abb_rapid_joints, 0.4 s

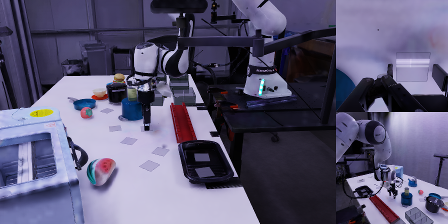R joints 1 42 17 -116 -31 156 37, 544 204 15, 2 -1 -100, -10 99 -1, 62. Camera 500 1313 534, -4 -92 -38, -100 5 0
MoveAbsJ [1.4,42.0,16.9,-115.9,-30.7,155.6,36.9], vmax, fine, tool0;
g_MoveTo 62.0;

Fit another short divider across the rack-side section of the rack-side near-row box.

MoveAbsJ [1.9,42.7,16.4,-115.7,-30.8,156.2,37.5], vmax, fine, tool0;
g_MoveTo 61.8;
